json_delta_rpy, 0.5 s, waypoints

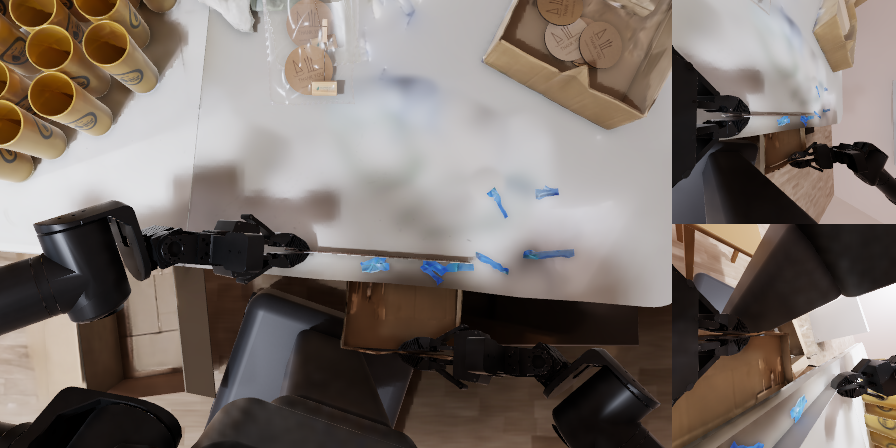R 132 -95 -35, -33 73 -60, 94 22 -25, 3. L 241 143 28, 21 -73 -65, -97 -26 -2, 3. Camera 265 124 851, 5 -3 -100, 33 -94 4

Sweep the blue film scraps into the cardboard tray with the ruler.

{"right": {"position": {"x": -0.2, "y": 0.0, "z": -0.6}, "rotation": {"roll": 0.3, "pitch": -0.2, "yaw": 0.1}, "grip": 0.00}, "left": {"position": {"x": -19.1, "y": -4.2, "z": 0.3}, "rotation": {"roll": 0.7, "pitch": -0.6, "yaw": 0.0}, "grip": 0.00}}
